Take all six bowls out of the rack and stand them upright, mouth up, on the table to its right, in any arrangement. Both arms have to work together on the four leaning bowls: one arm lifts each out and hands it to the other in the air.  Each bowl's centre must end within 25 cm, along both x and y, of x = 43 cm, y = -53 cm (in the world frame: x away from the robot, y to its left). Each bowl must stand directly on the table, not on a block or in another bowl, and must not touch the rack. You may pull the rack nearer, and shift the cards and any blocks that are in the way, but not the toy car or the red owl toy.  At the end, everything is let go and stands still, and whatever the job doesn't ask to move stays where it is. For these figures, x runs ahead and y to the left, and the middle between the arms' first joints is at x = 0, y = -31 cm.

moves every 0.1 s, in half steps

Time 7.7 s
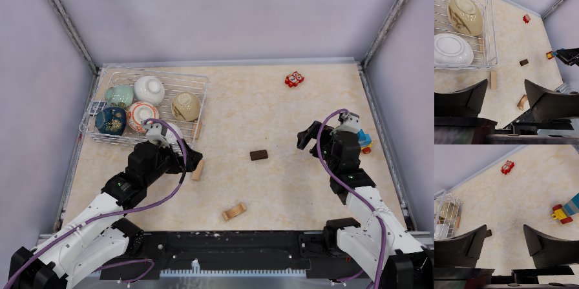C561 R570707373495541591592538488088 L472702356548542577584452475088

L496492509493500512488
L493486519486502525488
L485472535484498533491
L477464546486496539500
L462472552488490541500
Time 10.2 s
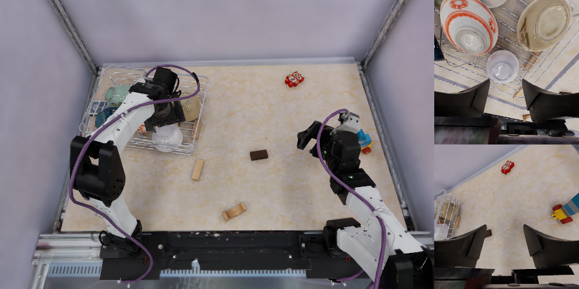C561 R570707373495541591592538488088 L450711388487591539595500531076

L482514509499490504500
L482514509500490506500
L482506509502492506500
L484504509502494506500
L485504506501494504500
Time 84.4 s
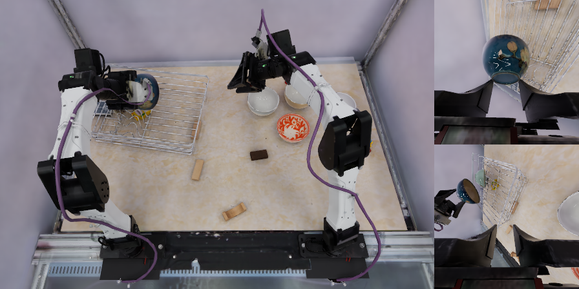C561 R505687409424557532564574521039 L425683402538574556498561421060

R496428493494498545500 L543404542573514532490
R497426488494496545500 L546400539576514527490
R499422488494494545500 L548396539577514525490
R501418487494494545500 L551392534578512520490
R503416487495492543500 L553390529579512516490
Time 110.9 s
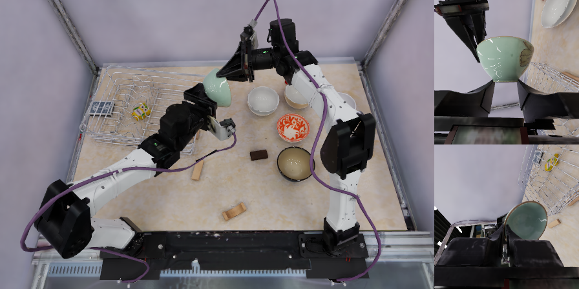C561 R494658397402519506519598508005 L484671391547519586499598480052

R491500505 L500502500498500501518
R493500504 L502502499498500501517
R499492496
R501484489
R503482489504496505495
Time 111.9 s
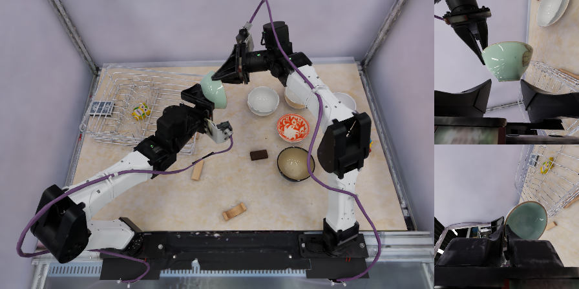C561 R490662397403522508523597511005 L482673389548521585497597477069

R502600485537506455495 L425486460
R514608484536504451495 L423496461
R519598478536500451495 L429520461495500505500
R521586471536496451495 L434536462492500508500
R524574473537494453495 L457542472490502509500
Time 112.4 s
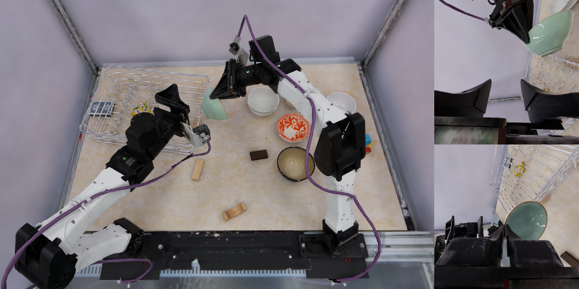C561 R489680395412545515547584528005 L468664382548513587503599483069

R526568474535494453495 L475542484490502509500
R530564481535494455495 L492544494490504509500
R532564487535494453495 L495548497488502509500
R531562492537494453495 L494546500490500509500
R531560494537494453495 L494542500490500509500
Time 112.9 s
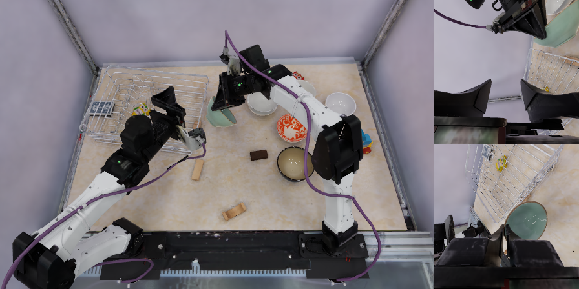C561 R490693392426563522565561546005 L465665380549515586501598482069

R531562494535494453495 L494536500492500508500
R533560493534494451495 L496522499495500505500
R536554496534494451495 L498510501
R537550498536494451495
R539548498534492451495
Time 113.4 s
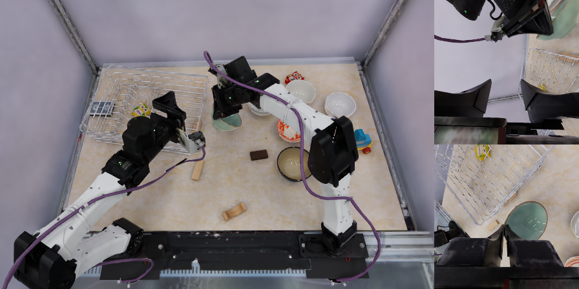C561 R490704391441575530574534558005 L464669380548520585498598479069

R543548499534492449495
R544540501536492451495
R544540502536492449495
R544538502536492449495
R541530507537492453495
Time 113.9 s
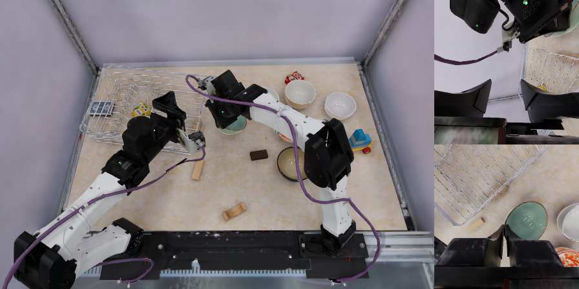C561 R493712389458582539574506567005 L464669380548520585498598479069

R542534509535492455495
R542538511534492456495
R540544510530494459495
R536544509527494464495
R533546508523496469495
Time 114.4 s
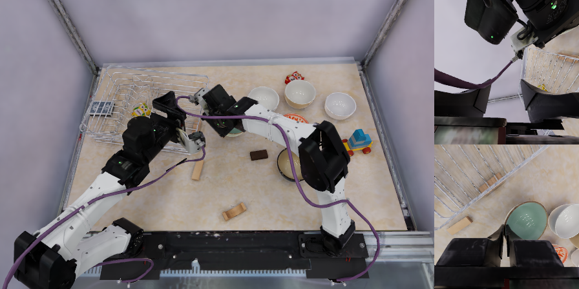C561 R494719387470583547568484572005 L464669380548520585498598479069

R533538508518498474495
R534536509515500477495
R532534510511502480495
R533536508509502481495
R532540504507502481495
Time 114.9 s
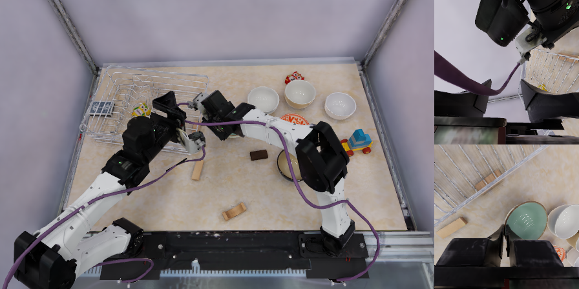C561 R495721388472582550566479572005 L464669380548520585498598479069

R534544501507500481495
R533546499505500480495
R533546499505502480495
R530538502505502482495
R530538502505502482495
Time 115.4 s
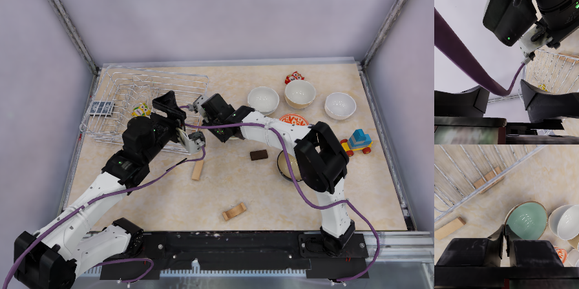C561 R495724387472582551565477572005 L464669380548519585498598479069

R532538502505502482495
R534536501503502481495
R534536501503502481495
R534534501503502481495
R530532502504502482495
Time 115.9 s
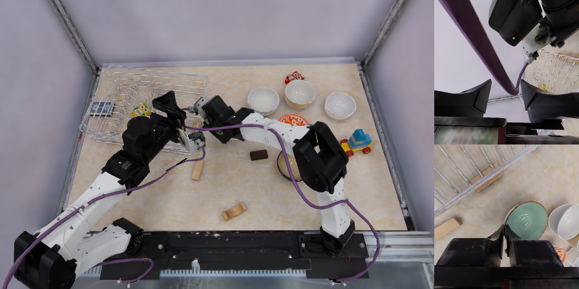C561 R497726387475582552565474572005 L464669380548519585498598479069

R523524502503502487495
R515514500500502494495
R510510497
R505508496
R505508495
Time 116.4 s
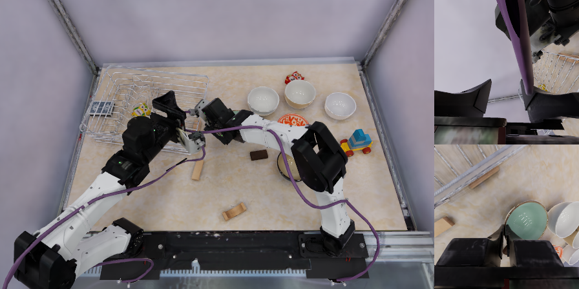C561 R499727388479582554564470571005 L464669380548519585498598479069

R503508495
R503508495
R502508493
R502508493
R500506494
R502506493
R500506494
R500506494
R501504498
R502504501
R500502500498500499534
R500502500498500499534
R500500500498500499529
R495490504
R492482508
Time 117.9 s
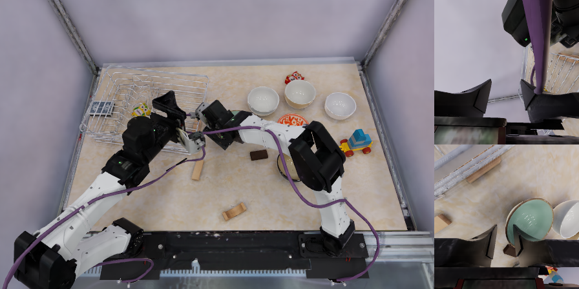C561 R500730387481584551563470572038 L464669380548519585498598479069

R490480509504500505500
R490480509504500505500
R490480509504500505500
R490480509504500505500
R492480510504500505500
R492482508504500505500
R499464502502500501500
R507446494500500500500
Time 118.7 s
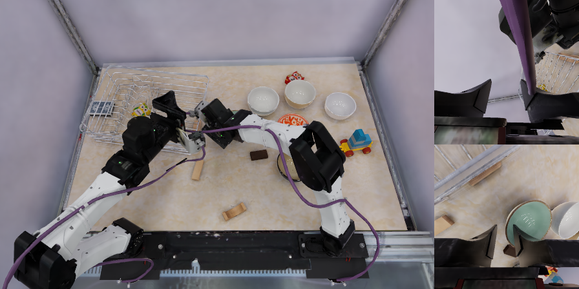C561 R499729387480584551563471572038 L464669380548519585498598479069

R512416484499500496500
R518390476497500497500
R513372480500500500500
R511366487505502503500
R507384488
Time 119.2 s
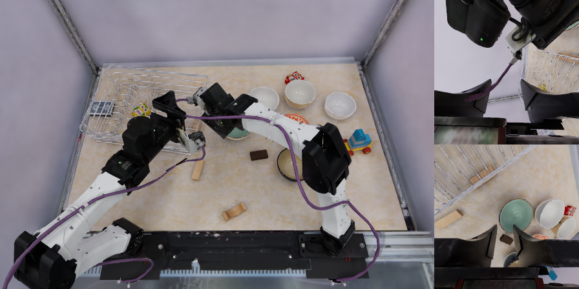C561 R499713387480583551563471572038 L464669380548519585498598479069

R509406487502500501500
R510444485
R512470482
R512484482
R506484486
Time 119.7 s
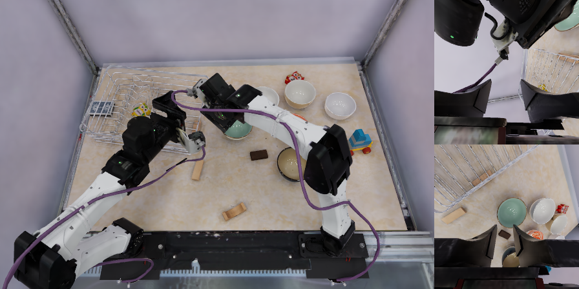C561 R500703387480583552564471571038 L464669380548519585498598479069

R504482491
R502480491
R502480493
R500482494
R501490498
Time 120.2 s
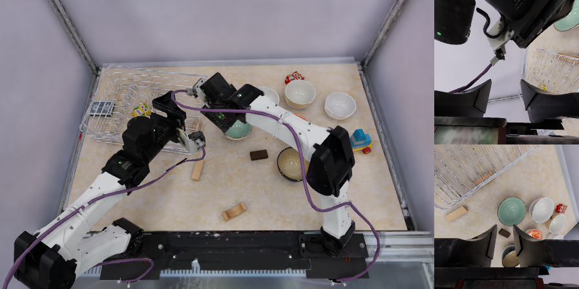C561 R500701386479583552564471572038 L464669380548519585498598479069

hold
R502510501
R503512503
R502512501
R502512501
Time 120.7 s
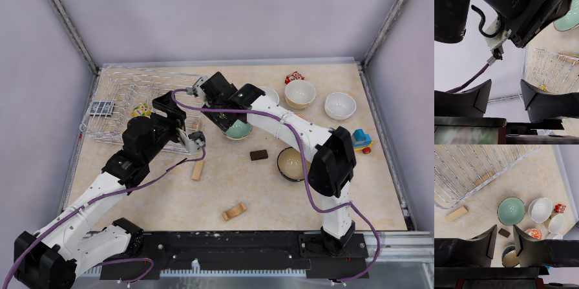C561 R500699386478582553564471571038 L464669380548519585498598479069

R502512501
R502512501
R502512499
R502512499
R500512500
R500510500
R501506502
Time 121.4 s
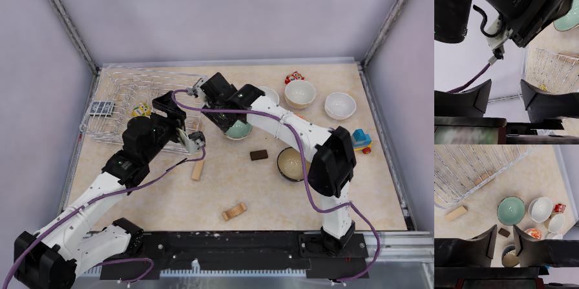C561 R500700386479582553564471571038 L464669380548519585498598479069

R501506502
R499506502
R499506502
R499506502
R499504502
R499504502
hold
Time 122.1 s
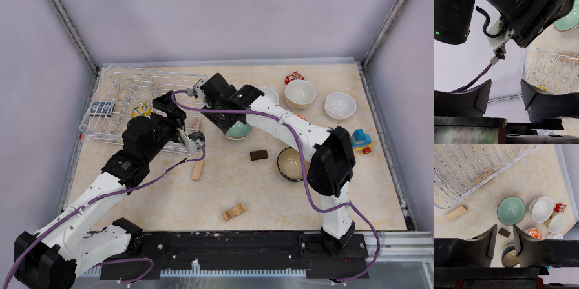C561 R500701386479583552564471571038 L464669380548519585498598479069

done
